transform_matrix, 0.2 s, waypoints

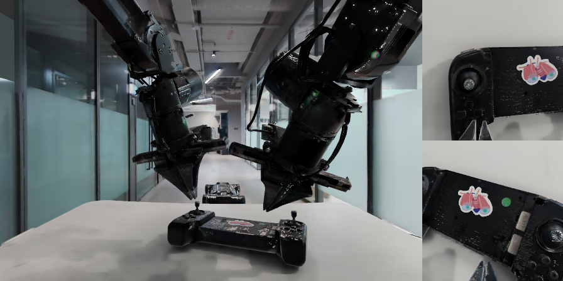R 378 -73 78, 53 28 -81, 2 -95 -31, 0. L 433 46 85, 25 -28 -93, -37 -91 17, 5. Camera -23 7 182, 100 1 -2, 1 -100 0
right matrix: 0.851 0.025 0.525 0.378 -0.142 -0.951 0.275 -0.073 0.506 -0.309 -0.805 0.078; gripper: 0.000
left matrix: 0.892 -0.374 0.253 0.433 -0.303 -0.911 -0.279 0.046 0.335 0.172 -0.926 0.085; gripper: 0.005

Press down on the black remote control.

right matrix: 0.843 0.084 0.532 0.401 -0.111 -0.940 0.324 -0.064 0.527 -0.332 -0.783 0.066
left matrix: 0.907 -0.334 0.256 0.443 -0.269 -0.928 -0.259 0.048 0.324 0.166 -0.931 0.074; gripper: 0.003
